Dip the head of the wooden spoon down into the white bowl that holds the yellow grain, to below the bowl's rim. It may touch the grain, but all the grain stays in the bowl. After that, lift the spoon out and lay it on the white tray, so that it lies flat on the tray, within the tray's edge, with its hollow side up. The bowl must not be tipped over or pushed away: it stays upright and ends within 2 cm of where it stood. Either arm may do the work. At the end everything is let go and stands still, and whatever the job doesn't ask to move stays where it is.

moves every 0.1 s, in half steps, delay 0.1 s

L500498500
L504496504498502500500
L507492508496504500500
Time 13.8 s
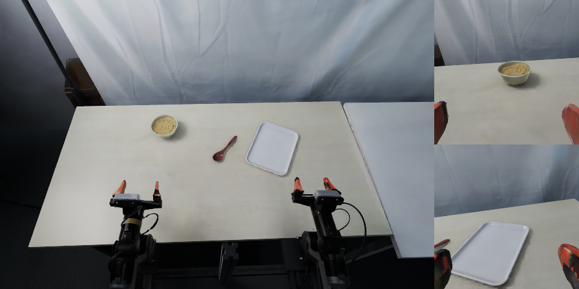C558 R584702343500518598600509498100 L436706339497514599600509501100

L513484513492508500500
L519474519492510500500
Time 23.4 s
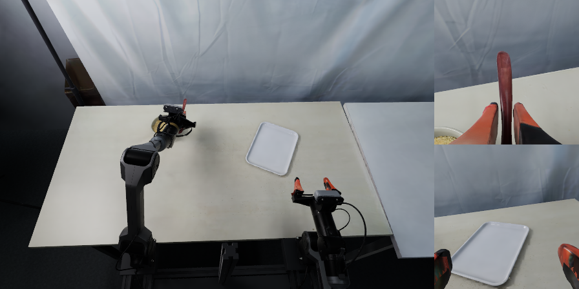C558 R584702343500518598600509498100 L461726438517534592598504481010

L442488537510488497491
L435490540512486497491
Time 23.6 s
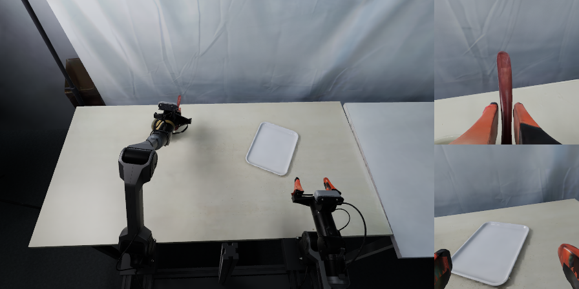C558 R584702343500518598600509498100 L455725441513531594599504485010

L427490544512484497491
L440492534510486497491
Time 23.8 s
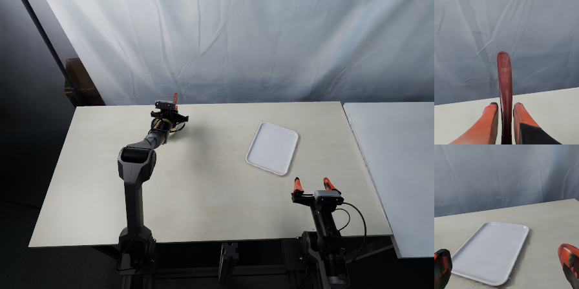C558 R584702343500518598600509498100 L451724444510529595599503488010

L448494531510488499491
L458498528510490499491
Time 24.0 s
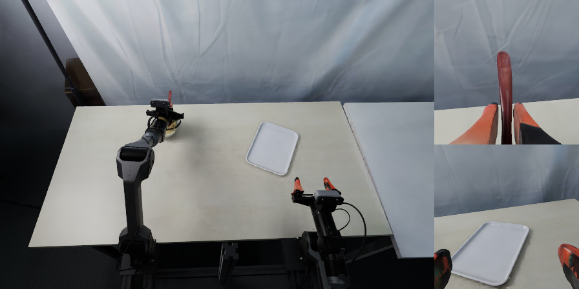C558 R584702343500518598600509498100 L446724446506527596600502493010

L460500526508492498491
L462500524508492498491
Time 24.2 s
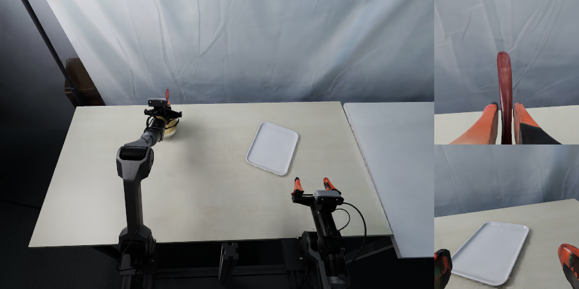C558 R584702343500518598600509498100 L442724449504525597600502496010

L469498520506494498491
L475498517506494498491
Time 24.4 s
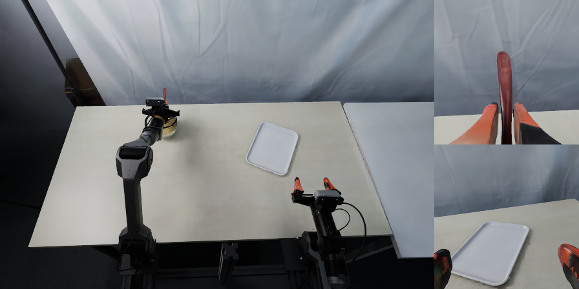C558 R584702343500518598600509498100 L440724450502524597600502497010

L479498515506496498491
L479498515506496498491
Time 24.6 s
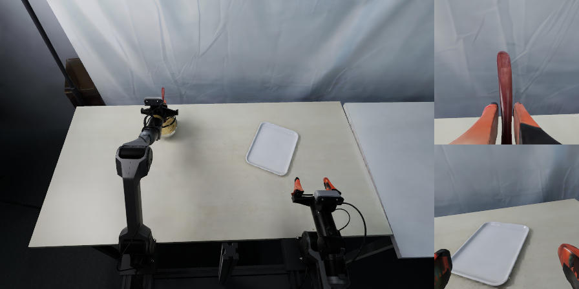C558 R584702343500518598600509498100 L438724451501523597600501499010

L479500513506496500491
L479500513506496500491
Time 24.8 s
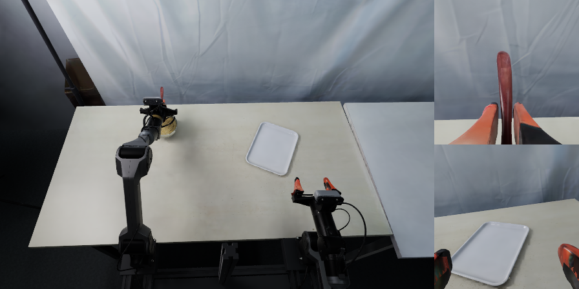C558 R584702343500518598600509498100 L437724452500522597600501499010

L483498511
L489498509
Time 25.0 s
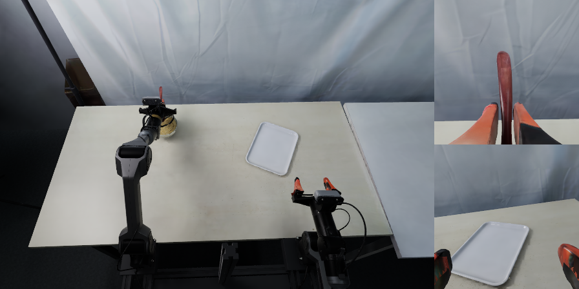C558 R584702343500518598600509498100 L436724452500522598600501500010

L494498506
L496500504
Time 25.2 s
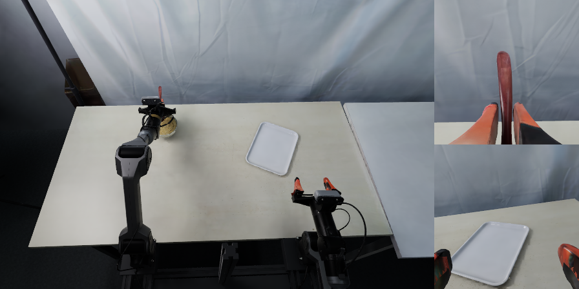C558 R584702343500518598600509498100 L436724453499521598600501501010

L496500504
L496500504
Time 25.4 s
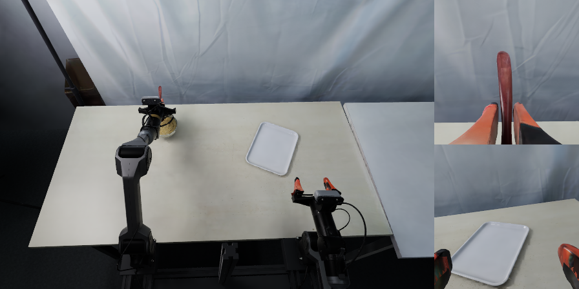C558 R584702343500518598600509498100 L436724453499521598600501501010

L496500504
L496500504
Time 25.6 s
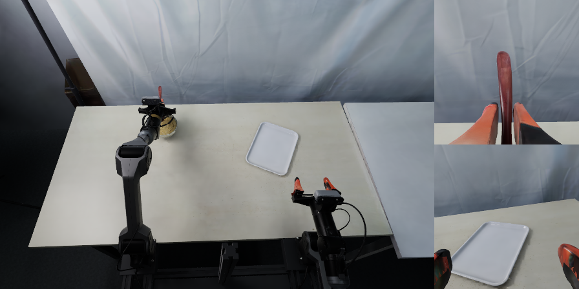C558 R584702343500518598600509498100 L435724453499521598600501501010

L498498502
hold
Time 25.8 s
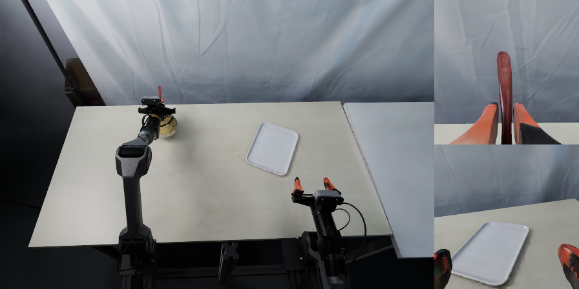C558 R584702343500518598600509498100 L435724453499520598600501501010

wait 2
L504518498
L506530498500502502491
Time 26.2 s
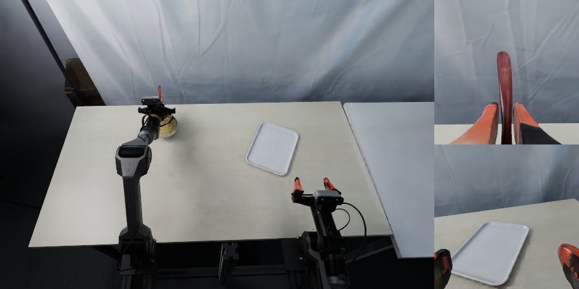C558 R584702343500518598600509498100 L435724453499520598600501501010

L506534496
L508536494498504502491
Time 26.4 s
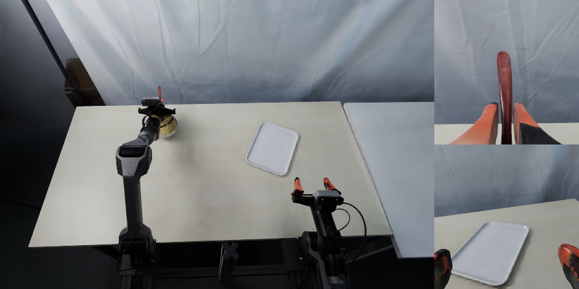C558 R584702343500518598600509498100 L435727453499519598600502501010

L508534494
L510532495
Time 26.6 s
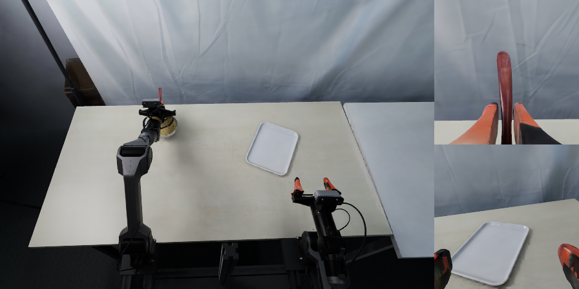C558 R584702343500518598600509498100 L435728453499519598600502501010

L508530494
L508530494
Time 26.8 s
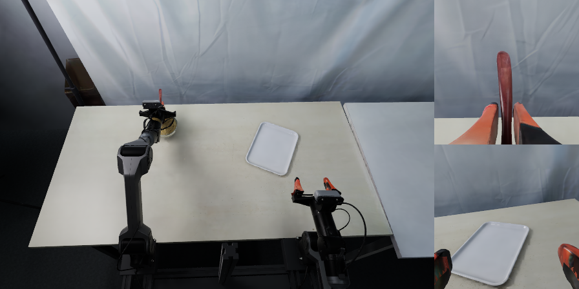C558 R584702343500518598600509498100 L435730453499519598600502501010

L510528495496504502491
L510528495496504502491
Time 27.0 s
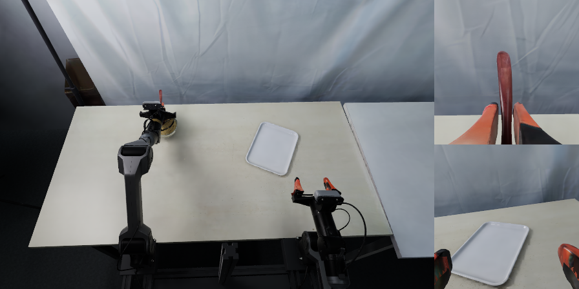C558 R584702343500518598600509498100 L435732453499519598600502501010

L510526495496504502491
L510520495
